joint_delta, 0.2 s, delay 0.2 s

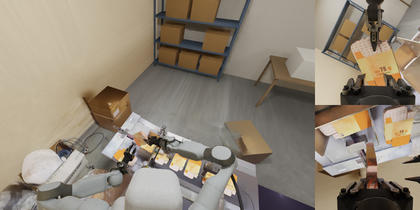R joints 47 57 -102 99 -68 0 0, 572 94 301, 43 74 -51, -80 58 15, 24. L joints 18 -19 53 -127 -13 32 -38, 502 175 288, 95 -26 -17, -27 -43 -86, 45. Camera -58 -47 1362, 70 4 -71, 8 -100 1

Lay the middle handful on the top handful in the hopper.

R569559404496143422480476 L431524478478480535647501
